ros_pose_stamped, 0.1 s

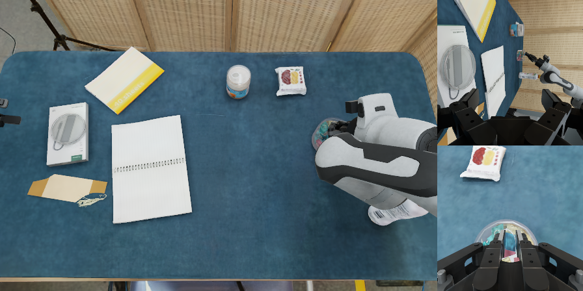R 609 -310 86, 52 13 -84, 24 -97 0, 14. L 551 536 158, 7 -96 -26, 2 -26 97, 85. Camera 234 -14 824, 37 3 -93, 7 -100 -1
right_pose: {position: {x: 0.6090, y: -0.3102, z: 0.0858}, orientation: {x: -0.953, y: -0.118, z: -0.278, w: 0.032}}
right_gripper: {position: 0.0140}
left_pose: {position: {x: 0.5513, y: 0.5364, z: 0.1578}, orientation: {x: 0.792, y: 0.032, z: 0.023, w: 0.609}}
left_gripper: {position: 0.0850}

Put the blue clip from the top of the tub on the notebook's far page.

right_pose: {position: {x: 0.6014, y: -0.3107, z: 0.0950}, orientation: {x: -0.955, y: -0.113, z: -0.273, w: 0.032}}
right_gripper: {position: 0.0000}
left_pose: {position: {x: 0.5514, y: 0.5362, z: 0.1579}, orientation: {x: 0.792, y: 0.032, z: 0.023, w: 0.609}}
left_gripper: {position: 0.0848}
